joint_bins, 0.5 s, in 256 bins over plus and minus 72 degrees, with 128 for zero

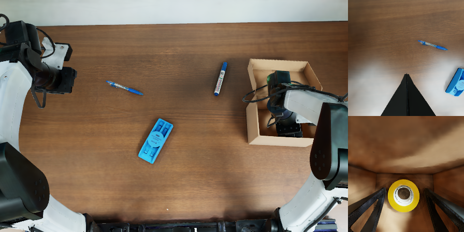R joints -6 115 63 -39 35 89, 317 -376 21, -6 -57 -82, -100 8 2, 78. L joints 13 105 89 -56 6 18, 411 324 163, 31 -4 -95, -11 -99 1, 0. Camera 70 29 791, 35 -2 -94, -2 -100 1

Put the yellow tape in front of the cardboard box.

128 128 128 128 128 128 102 128 128 128 128 128 128 0
